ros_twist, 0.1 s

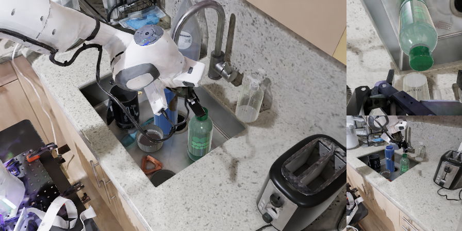R 619 -226 137, 39 -14 -91, 33 94 0, 88. Camera 112 -736 969, 39 49 -78, 78 -62 0

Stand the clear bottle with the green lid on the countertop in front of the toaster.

twist: {linear: {x: 0.035, y: -0.007, z: -0.090}, angular: {x: 0.00, y: 0.00, z: 0.00}}
gripper: {position: 0.088}
